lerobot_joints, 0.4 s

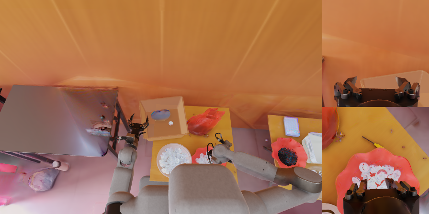R joints -8 20 -62 122 144 11 67, 302 -272 116, 12 -8 -99, -64 -77 -2, 40. L joints 76 -75 -26 -116 -17 24 -1, 537 201 265, 95 -16 -27, -15 -99 3, 88. Camera 38 57 1403, 44 1 -90, 2 -100 -1
{"right_j1.pos": -8.0, "right_j2.pos": 20.5, "right_j3.pos": -62.2, "right_j4.pos": 121.9, "right_j5.pos": 143.7, "right_j6.pos": 11.5, "right_j7.pos": 66.5, "right_grip.pos": 46, "left_j1.pos": 76.2, "left_j2.pos": -74.6, "left_j3.pos": -26.4, "left_j4.pos": -115.6, "left_j5.pos": -16.7, "left_j6.pos": 23.7, "left_j7.pos": -0.9, "left_grip.pos": 100}

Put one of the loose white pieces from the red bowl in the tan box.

{"right_j1.pos": -11.3, "right_j2.pos": 20.2, "right_j3.pos": -64.1, "right_j4.pos": 118.9, "right_j5.pos": 142.2, "right_j6.pos": 12.7, "right_j7.pos": 62.2, "right_grip.pos": 47, "left_j1.pos": 76.2, "left_j2.pos": -74.6, "left_j3.pos": -26.4, "left_j4.pos": -115.6, "left_j5.pos": -16.7, "left_j6.pos": 23.7, "left_j7.pos": -0.9, "left_grip.pos": 100}
